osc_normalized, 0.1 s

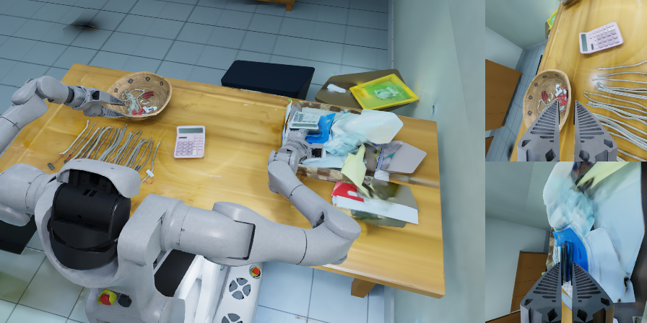R 679 -334 82, 84 -13 -53, -54 -13 -83, 22. L 597 386 129, 58 -28 -77, -82 -22 -53, 35. Camera -274 -334 1150, 58 15 -80, 25 -97 -1

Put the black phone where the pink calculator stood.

[0.002, -0.001, -0.005, 0.000, 0.000, 0.000, 0.64, 0.000, 0.000, 0.000, 0.000, 0.000, 0.000, 0.40]
